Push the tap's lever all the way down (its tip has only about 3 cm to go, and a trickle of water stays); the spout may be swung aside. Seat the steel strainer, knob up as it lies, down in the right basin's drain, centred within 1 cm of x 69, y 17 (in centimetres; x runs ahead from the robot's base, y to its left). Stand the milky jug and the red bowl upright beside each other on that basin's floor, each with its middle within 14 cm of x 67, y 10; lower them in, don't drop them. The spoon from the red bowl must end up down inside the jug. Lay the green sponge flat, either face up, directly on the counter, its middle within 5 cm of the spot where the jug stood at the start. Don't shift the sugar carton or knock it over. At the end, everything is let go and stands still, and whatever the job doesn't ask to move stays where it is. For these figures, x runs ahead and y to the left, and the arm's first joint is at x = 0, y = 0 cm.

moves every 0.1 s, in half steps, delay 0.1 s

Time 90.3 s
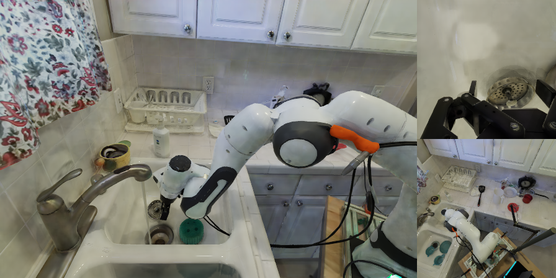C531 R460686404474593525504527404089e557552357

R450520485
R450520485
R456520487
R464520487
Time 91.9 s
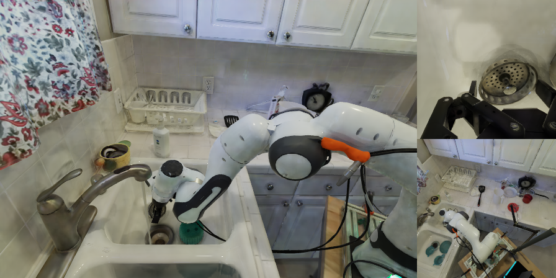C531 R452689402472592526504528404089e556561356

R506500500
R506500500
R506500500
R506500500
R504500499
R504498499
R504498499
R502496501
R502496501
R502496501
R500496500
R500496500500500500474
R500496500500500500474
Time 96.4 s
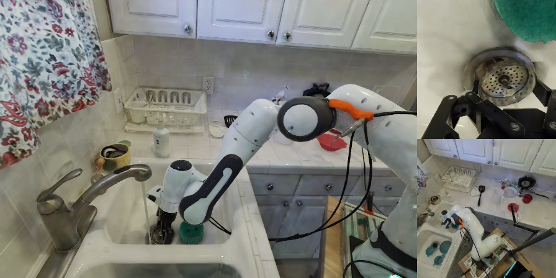C531 R463691371477597489540499408081e563553371

R478512509
R483510505
R489506502
R494502500
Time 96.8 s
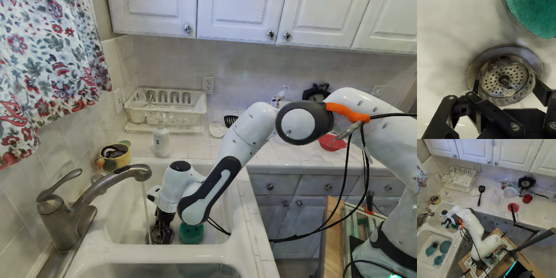C531 R461692373475596489540500408081e563555371

hold
R500496500
R503496499
R504496499
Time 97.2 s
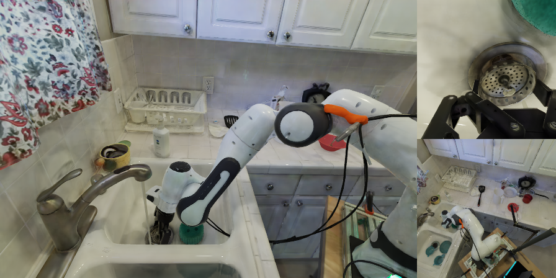C531 R460693373474596489540500408081e563556371

R504496499
R504496499
R504496499
R504496499
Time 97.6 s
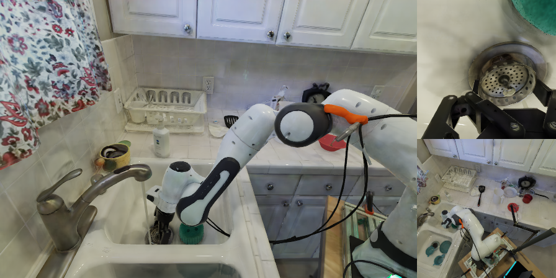C531 R460693373474596489540500408081e563556371

R504496499
R504496499
R504496499
R504496499
R504496499
R505498498
R505498498
R504498499
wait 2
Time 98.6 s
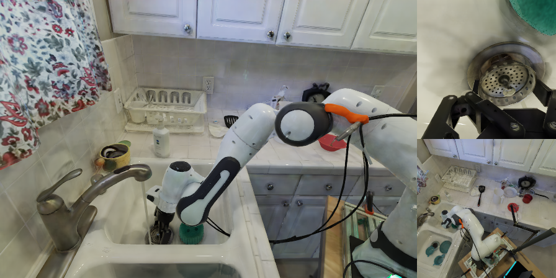C531 R460692372475596488540500408081e563556371

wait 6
R504504499
R507506498
R507506498
R504504499
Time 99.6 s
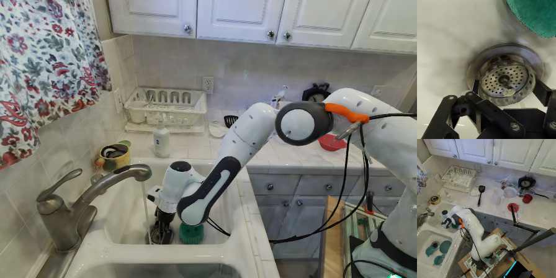C531 R461693372475596488540499408081e563555371

hold
hold
hold
hold
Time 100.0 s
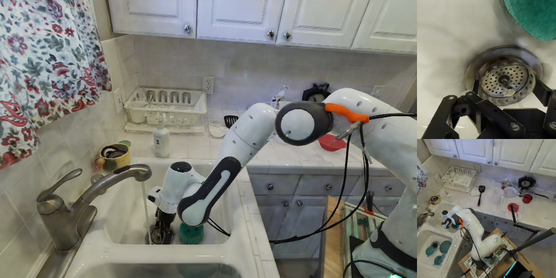C531 R462693372475596488540499408081e563555371

R499500502502500501514
R499500502502500501507
R500500500502500501507
hold
